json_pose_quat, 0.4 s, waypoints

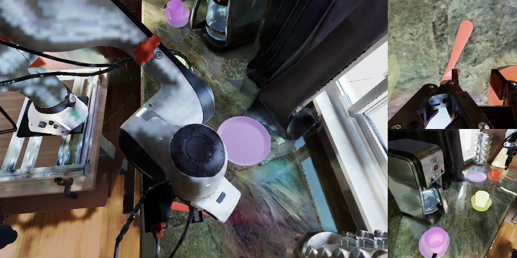R 465 -383 90, -3 -1 -100, -7 100 -1, 46. Camera 463 -475 676, 3 45 -89, 100 -7 0
{"arm": {"position": [0.465, -0.383, 0.090], "rotation": [0.017, 0.037, -0.999, 0.004], "gripper": 0.046}}

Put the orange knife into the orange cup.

{"arm": {"position": [0.433, -0.395, 0.055], "rotation": [-0.199, -0.125, -0.972, 0.025], "gripper": 0.047}}
